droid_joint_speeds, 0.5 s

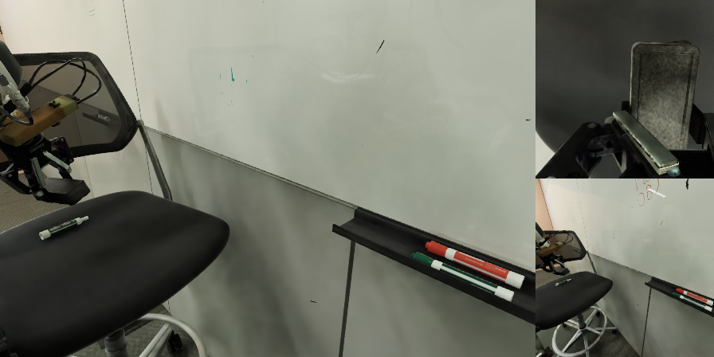R joints 47 23 -6 -130 -45 162 -19, 427 371 13, 33 -4 -94, -92 -25 -31, 50. Camera 169 -377 305, 75 55 -38, 59 -81 0

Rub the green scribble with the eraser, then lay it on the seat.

[0.32, -0.10, -0.43, 0.07, -1.12, -0.25, 1.11, 0.88]
